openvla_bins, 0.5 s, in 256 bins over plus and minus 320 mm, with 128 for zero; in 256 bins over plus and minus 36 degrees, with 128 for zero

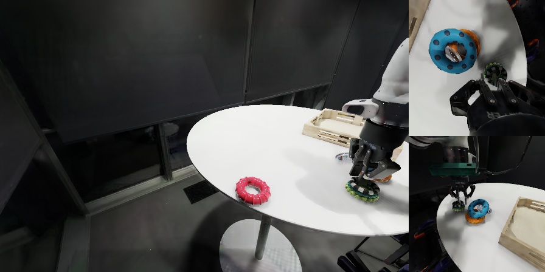R 432 112 455, 4 88 48, -18 47 -86, 31. Camera 372, -4 -88 -47

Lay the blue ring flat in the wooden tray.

129 113 122 128 128 127 96
